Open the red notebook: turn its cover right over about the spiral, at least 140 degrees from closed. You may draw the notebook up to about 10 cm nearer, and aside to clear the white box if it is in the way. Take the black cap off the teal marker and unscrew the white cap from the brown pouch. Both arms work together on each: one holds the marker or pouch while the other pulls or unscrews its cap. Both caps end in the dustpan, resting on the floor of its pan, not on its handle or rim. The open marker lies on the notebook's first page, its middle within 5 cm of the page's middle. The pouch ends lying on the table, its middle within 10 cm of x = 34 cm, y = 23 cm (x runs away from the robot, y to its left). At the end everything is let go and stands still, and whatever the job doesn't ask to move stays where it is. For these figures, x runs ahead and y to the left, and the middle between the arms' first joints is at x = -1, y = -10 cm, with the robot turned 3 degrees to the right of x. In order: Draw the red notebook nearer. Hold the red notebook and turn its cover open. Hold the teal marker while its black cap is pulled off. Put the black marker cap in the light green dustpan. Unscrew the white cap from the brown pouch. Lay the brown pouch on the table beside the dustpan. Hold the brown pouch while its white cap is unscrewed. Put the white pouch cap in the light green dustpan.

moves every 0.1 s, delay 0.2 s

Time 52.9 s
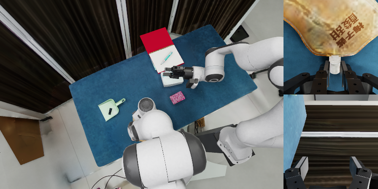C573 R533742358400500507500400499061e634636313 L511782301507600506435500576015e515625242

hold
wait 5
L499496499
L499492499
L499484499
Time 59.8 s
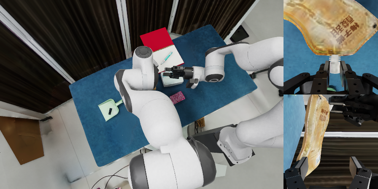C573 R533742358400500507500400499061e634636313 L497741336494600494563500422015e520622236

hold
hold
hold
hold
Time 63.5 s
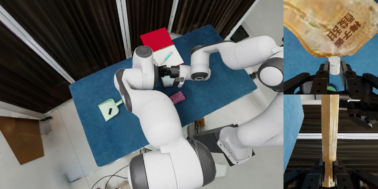C573 R513742360400501506499400500010e626640318 L496741336493600494564500423015e520622236

L502501502
L502501502
L501501501
L501501501
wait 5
R498499500
R498499500
R498499500
R498499500
R498499499
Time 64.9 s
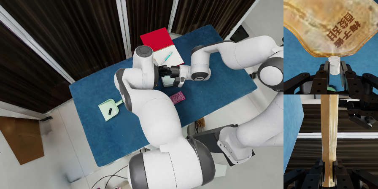C573 R514742360400501507499400500010e627641318 L497741337493600494564500423015e519622237

R498499499
R498499499
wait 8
L502500500500501499527
L502500500500501499527
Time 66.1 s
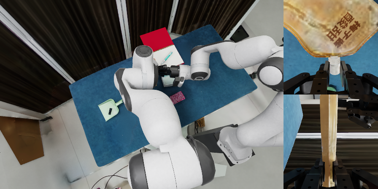C573 R513742360400500506500400500010e626641318 L496741337493600494564500423015e519622237

L502500500500501499527
R504507500 L499498500501500500519
R506509499499501497491 L497496502502499500511
R506510497499501497491 L496494503
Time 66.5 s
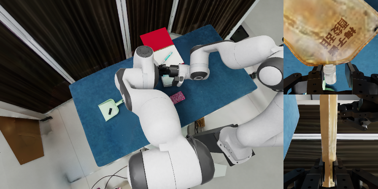C573 R512739360400498506502400499010e626641318 L498742336493600493563498423035e519622237

R506510497498501497491 L496494504
R506510497499501497491 L496494504
R506509497499501497491 L496494504
R506508498499501497491 L495494504
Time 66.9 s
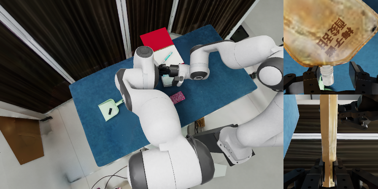C573 R512739361400498506502400499010e626641318 L498742336494600493563498423042e519622237

R504505499 L496494502
R503502501 L497495501
R501500501 L499495500
R500497503 L500498497
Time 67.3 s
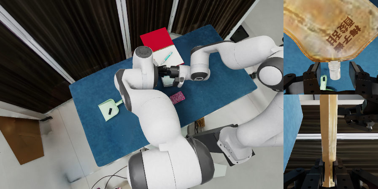C573 R513742359400500506500400501010e626641318 L497742337494600495564500423042e519622237

R499495505 L500501495
R499495505 L501501494499501499500
R499495505 L501498494501501498500
R499495505 L500492493505501495500
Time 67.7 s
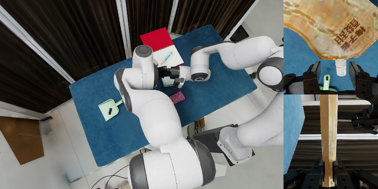C573 R514743359400501506499400501010e626641318 L497740338493600496564501423042e520622236

R499495504 L497487492508502493500
R500497503 L493484490513502490500
L490483487516502488500
L489487484518503487500
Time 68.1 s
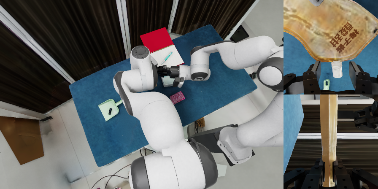C573 R513742360400501506499400500010e626641318 L498737339501600502563501422042e521621234

L489492482519503487500
L490497481520503486500
L492500482520503486500
L493504484520503486500
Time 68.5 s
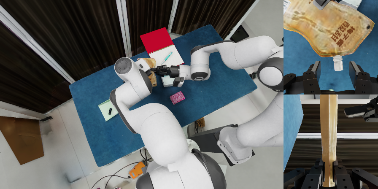C573 R513742360400500507500400500010e626641318 L495732337517596521561506421042e524620226

L495506486520504486500
L496508487520504486500
L498509488519504485500
L499509489519505484500
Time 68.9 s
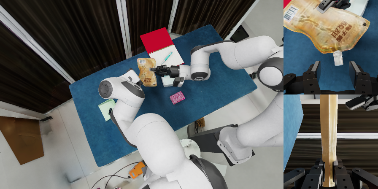C573 R513742360400500507500400500010e626641318 L492732334533585541561514422042e524619222

L499510491519505484500
L499513494519505483500
L498516496519505483500
L497518497519505482500
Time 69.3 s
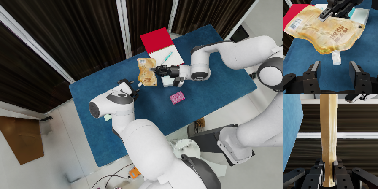C573 R513742360400500507500400500010e626641318 L491732331546568557561522424042e521619222

L496520497519505482500
L495520499519505482500
L494520501519505482500
L495517503513504487500
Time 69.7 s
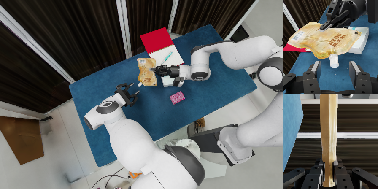C573 R513742360400500507500400500010e626641318 L491734329559546567561528426042e513621228

L495517505512504487500
L497516505513504487500
L498513505512504487500
L497516503512504487500
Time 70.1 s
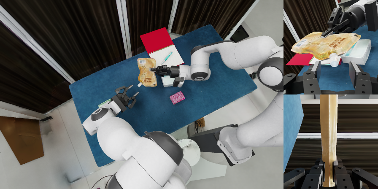C573 R513742360400501507499400500010e626641318 L490737329565528571563532429042e504625235

L497517503512504486500
L497516503511503488500
L497515502508503489500
L498512502505503492500
